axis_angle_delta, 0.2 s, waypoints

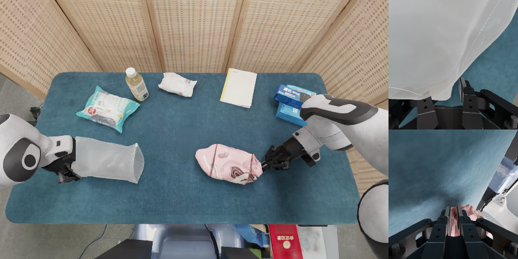R 428 -285 44, -48 69 -54, -77 -4 64, 10. L 350 450 32, -25 -12 -96, -86 -44 27, 22. Camera 287 -8 754, 37 1 -93, 7 -100 1

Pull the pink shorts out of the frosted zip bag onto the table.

right position: -0.2 0.1 0.2; rotation: -0.26 -0.83 -0.49 0.2; gripper: 0.0
left position: -0.1 0.0 0.2; rotation: 0.82 -0.54 0.20 0.4; gripper: 0.5
